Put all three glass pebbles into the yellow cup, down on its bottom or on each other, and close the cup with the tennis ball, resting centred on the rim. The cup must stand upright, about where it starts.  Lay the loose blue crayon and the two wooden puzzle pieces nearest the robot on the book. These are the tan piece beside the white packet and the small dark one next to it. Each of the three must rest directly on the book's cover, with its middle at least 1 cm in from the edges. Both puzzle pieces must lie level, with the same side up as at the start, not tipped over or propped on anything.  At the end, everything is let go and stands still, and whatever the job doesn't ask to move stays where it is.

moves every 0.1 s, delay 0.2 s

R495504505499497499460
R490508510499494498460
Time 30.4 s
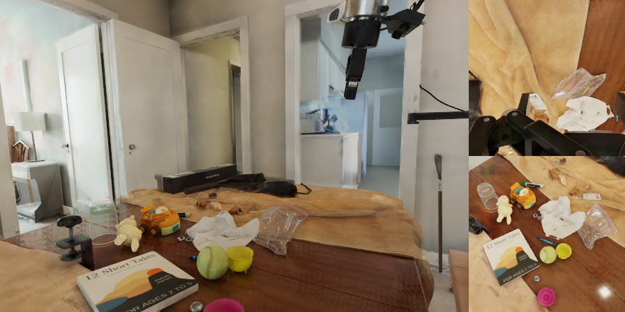C506 R569486405491598519462514408090e658418306

R482515519499488497460
R474519527499483496460
R470521534498480495469
R468522538498479495479
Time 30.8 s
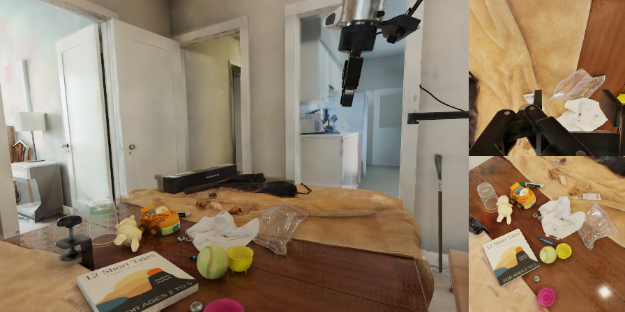C506 R567489407491598518467514407060e656416309

R467522540499479494490
R467522541499479494500
R467522540499479494500
R467521540499479495500
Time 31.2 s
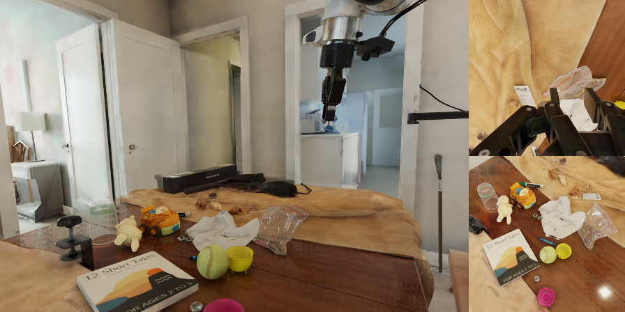C506 R559496414492599514486513402034e647410320

R466521540499479496500
R465521539498479496500
R464522538498479497500
R463522538498479497500
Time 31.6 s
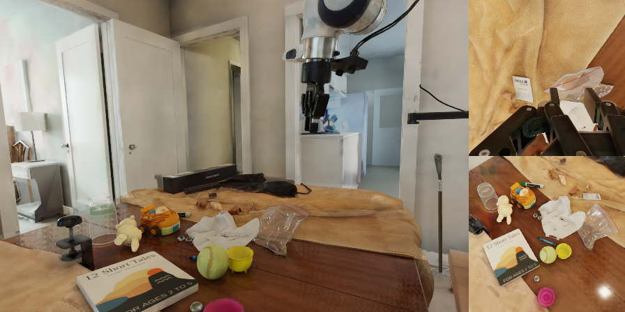C506 R551503424495599512506512401034e634406332

R463522539498479497500
R463522539498479497500
R463522539498479497500
R463523540498479498500
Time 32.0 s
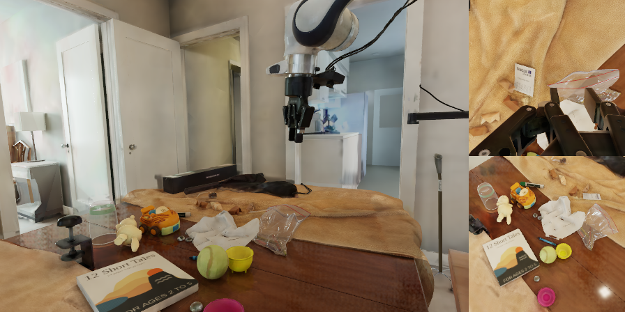C506 R542510433496600509526510404034e620406342

R463523540498478498500
R463523540498478498500
R464523540498479498500
R465523540498479498500
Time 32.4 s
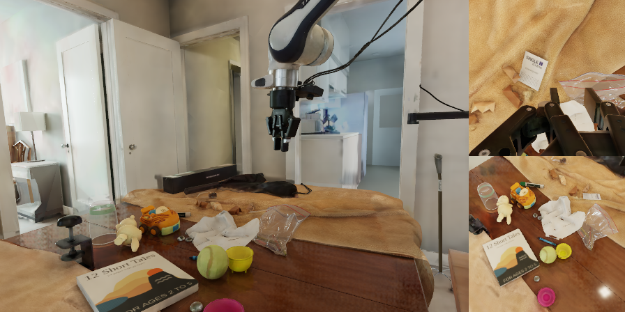C506 R534517442497600506545506411034e606409350

R466523540497479498500
R467523538496479498500
R467524537495479498500
R466525535495479498500
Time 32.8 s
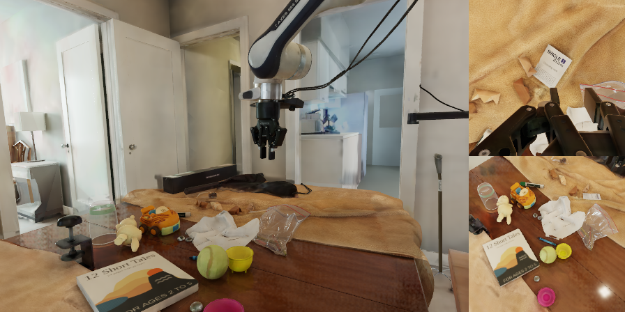C506 R525524451498600505562505422034e593415358

R470531531496479499500
R473536527496479499500
R479542520497479500500
R484545514497479500500
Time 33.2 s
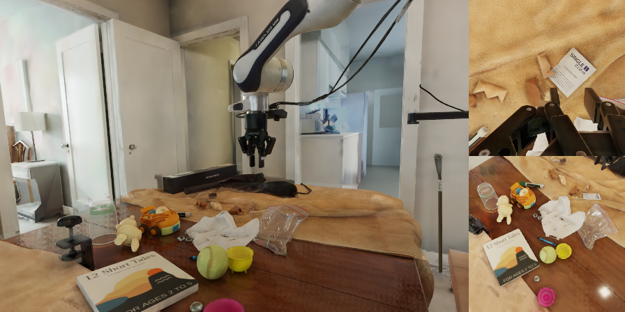C506 R517533460500600502577501436034e583424366

R488543510498483501500
R490538509499489502500
R491531507499493503500
R491524507499496503500
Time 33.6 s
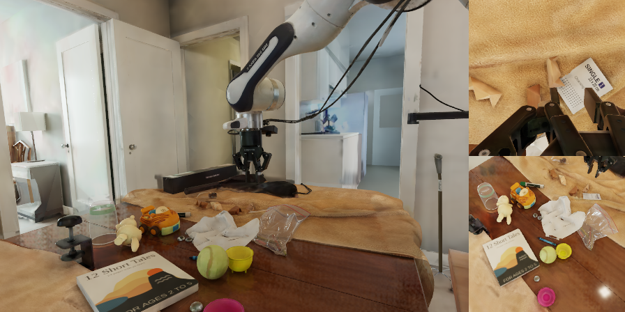C506 R514546463503600500587498451034e577432373

R491518507499497503500
R491514507500498503500
R490512507500498504500
R491508506500498504500
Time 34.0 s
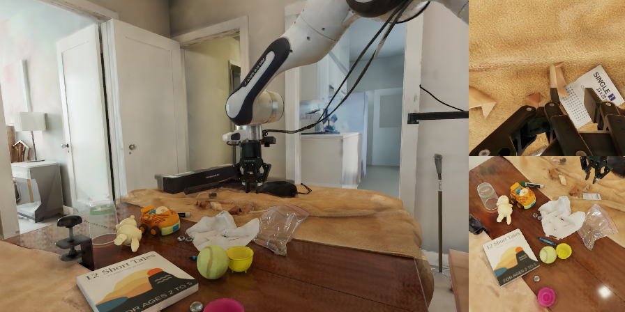C506 R514555463503600500589497454034e575437375

R492507505499498503500
R494506504499499503500
R494507503499499503500
R495508503499499503500
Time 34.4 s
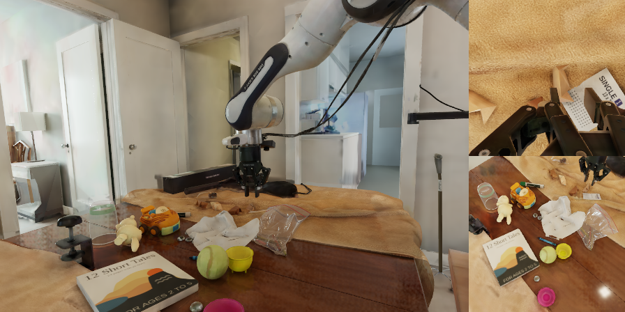C506 R513558464503600500589497454034e574438376

R494507503500499503500
R494505503500499503500
R494502503500499503500
R494500503499499503500
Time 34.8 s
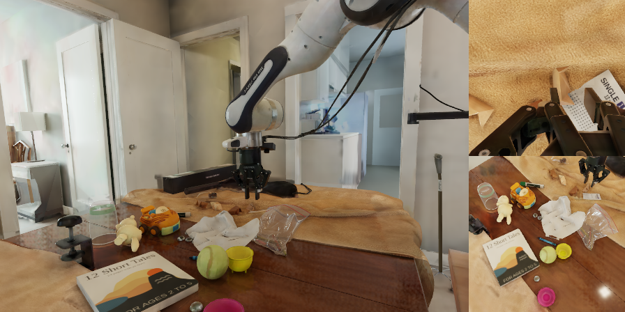C506 R514560464503600500589497454034e574439377

R494499503499499503500
R495499503499499503500
R497500502
R498501502
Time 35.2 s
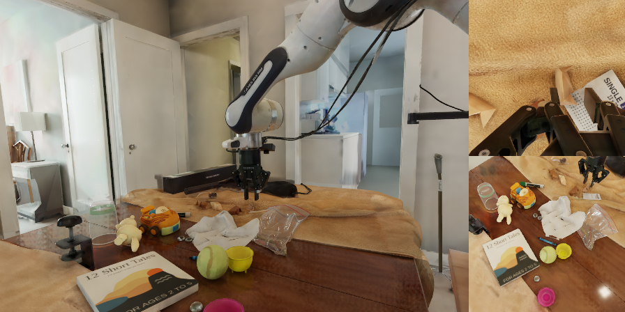C506 R513560464502600500589498454034e574439377

hold
hold
hold
hold
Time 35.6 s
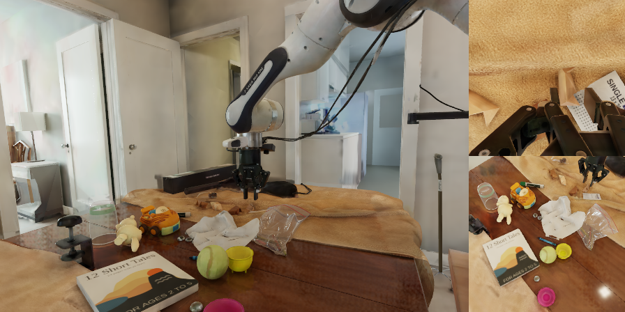C506 R512560464500600499589500455034e574440378

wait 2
R502501497
R503502495
R501507497
R500511498
R501515498
R501517499
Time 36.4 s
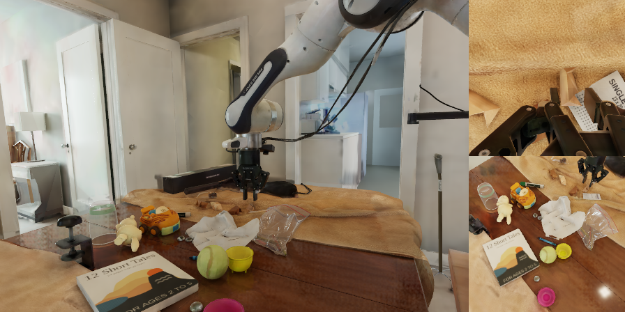C506 R512561464500600499589500455034e574440378

R501513499
R501511499
R500509500
R500508500
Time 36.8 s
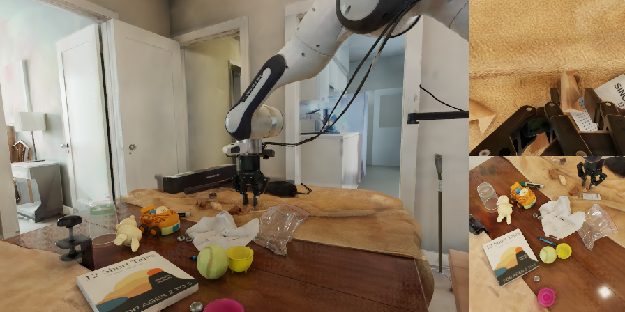C506 R512566464500600499589499455034e573442379

R501508499
R501509499
R502507498
R502505498
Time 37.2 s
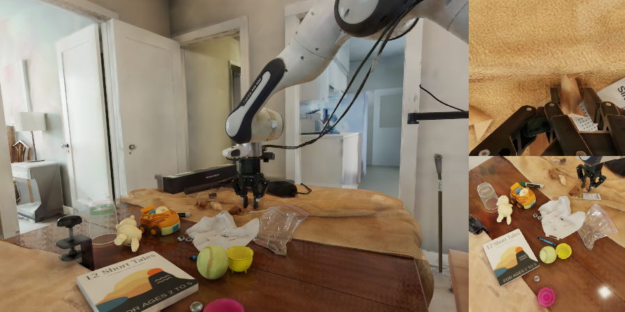C506 R512568464500600499589499455034e572443379

R502502498
R502500498
R502500497
R502500497
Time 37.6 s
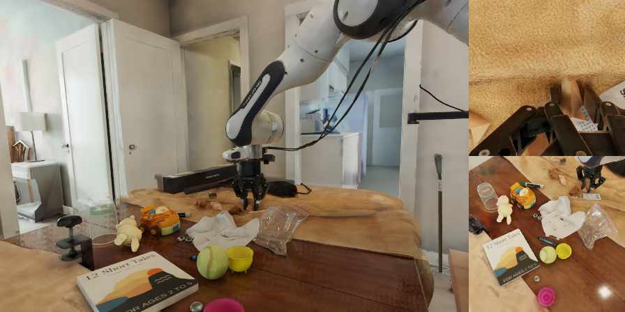C506 R512570464500600499589499455034e572444380

R502500497
R502500497
R502500497
R502500497
R502499498
R502499498
R501498498
R501498498
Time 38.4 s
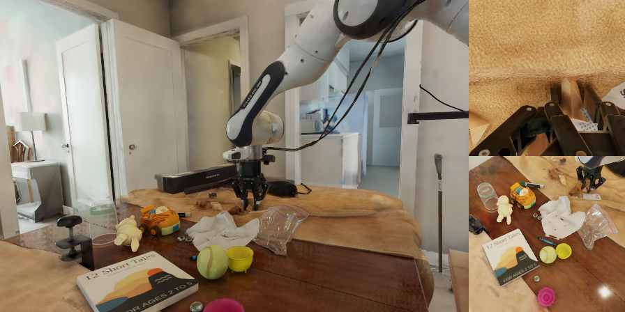C506 R512570464500600499589500455034e572444380

R501498498
R501498498500500500466
R500498499500500500466
R500498500500500500469
R499499501501500500480
R500499501501500500480
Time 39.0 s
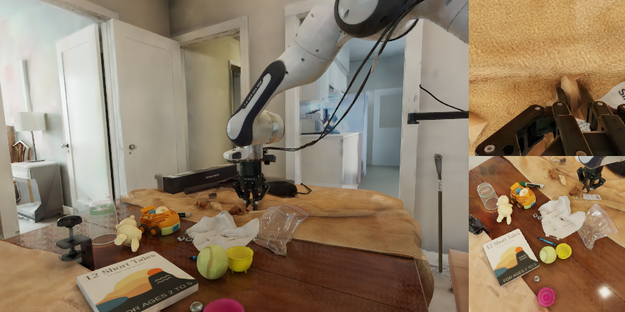C506 R513570463500600499589499455021e572444380

R500499501501500500480
hold
hold
hold
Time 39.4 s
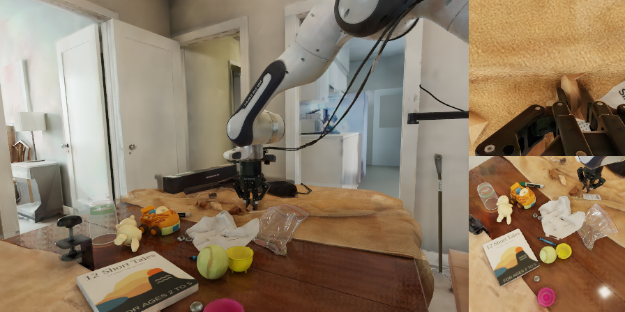C506 R513570463500600499589500455021e573443379

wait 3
R499500502
R498498505
R498497506
R498495507
R499488505
R500482504
R501473503
R503467502
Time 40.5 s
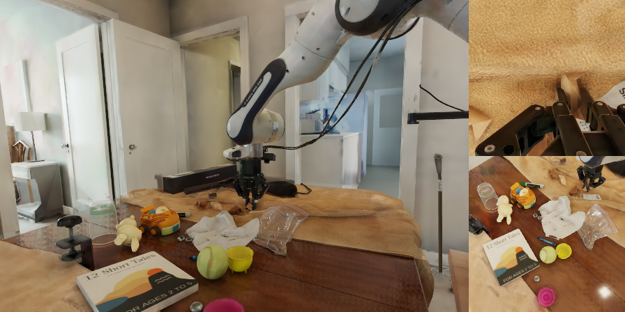C506 R512568464499600500589501455021e573442379

R503462501
R504459501498500497490
R499460493499500496490
R494462486499501496490
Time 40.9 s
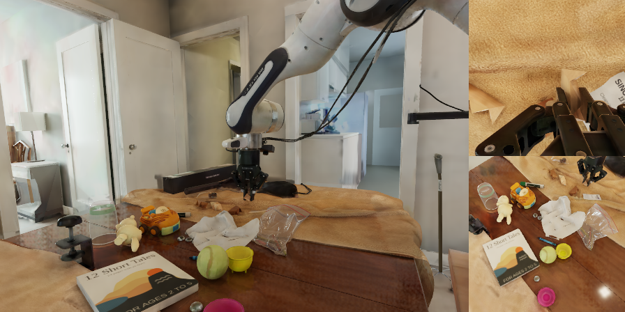C506 R510559464497600500589503455021e575439377

R486472476499501496490
R480482467500502496490
R478492462500502496490
R478500459500502496490
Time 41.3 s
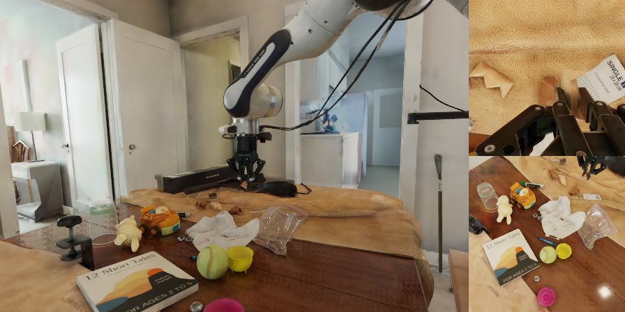C506 R507548461497600500590503456021e577434374

R479503460500502496490
R479504462500503497490
R479504464501503497490
R478503466502503498490
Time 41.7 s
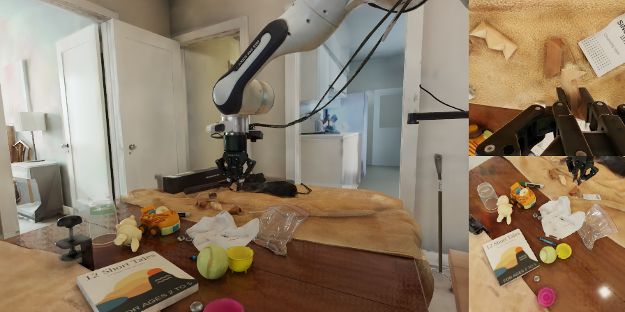C506 R498548448498600498590501457021e575432369

R477503466502503498490
R476503466502503498490
R476503466502502498490
R476503467502502498490
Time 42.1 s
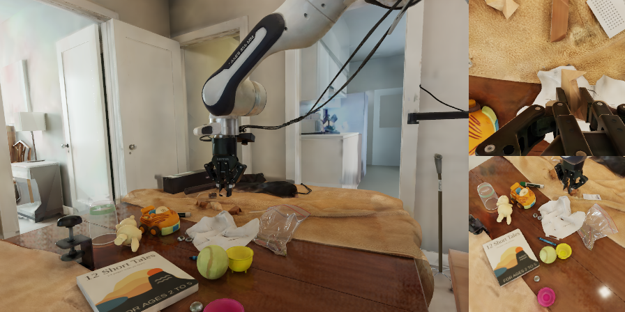C506 R491549436498600498590500457021e573432365

R476504467502503498490
R475504468503503498490
R475505468503503498490
R474506469503503498490
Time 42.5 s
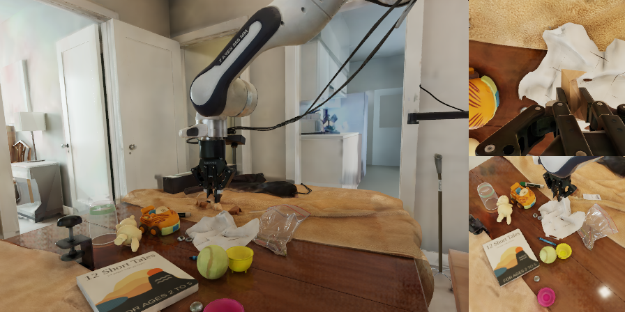C506 R482550424499600497590500457021e570431362

R473507469503503498490
R472508470503503498490
R471510471503502499490
R469511472503502499490
